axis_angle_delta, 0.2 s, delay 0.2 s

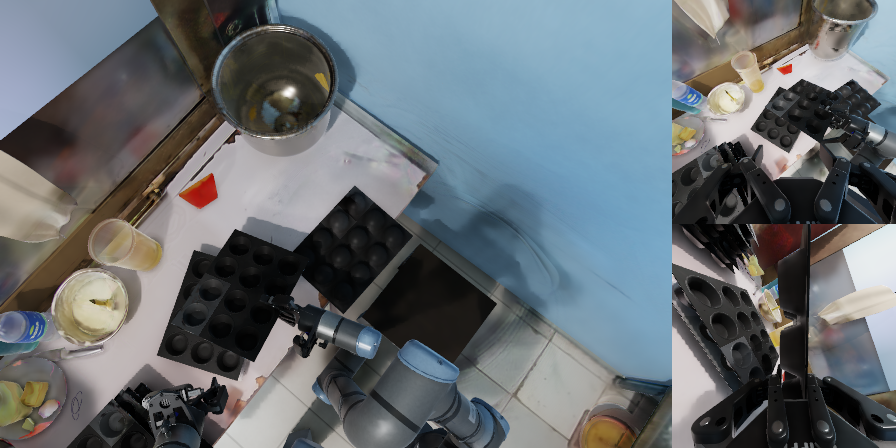R 536 141 176, 55 81 -20, 41 -6 91, 29. L 374 291 421, 47 1 -88, 2 -100 0, 88. Camera 419 -29 1478, 22 -5 -98, -22 -97 0

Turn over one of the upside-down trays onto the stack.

right position: -3.2 7.9 -3.1; rotation: -0.59 -0.68 0.44 22.5; gripper: 0.0
